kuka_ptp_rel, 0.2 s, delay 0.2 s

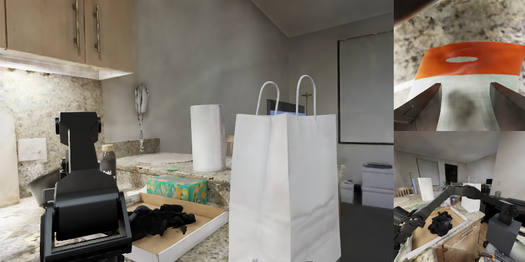R joints 63 157 118 -6 -4 -4, 287 593 45, 25 66 -71, 93 -36 -1, 35. Camera -152 -265 326, 81 59 -3, 59 -81 -2

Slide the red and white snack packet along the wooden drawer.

PTP_REL {A1 0.75, A2 -0.88, A3 -1.88, A4 1.04, A5 -0.09, A6 -0.08}
GRIP(36.2)
